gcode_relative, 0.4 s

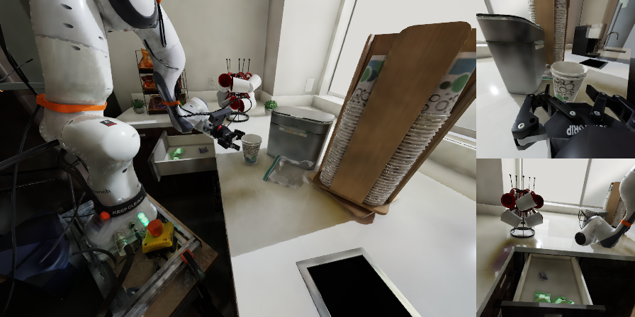R 448 -173 81, 4 -98 -18, -100 -5 2, 89. Camera -71 -508 412, 68 49 -55, 59 -81 1

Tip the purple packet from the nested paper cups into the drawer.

G91 G1 X0.0 Y-22.9 Z-2.8 A0.0 B-0.1 C-0.1 S88.5
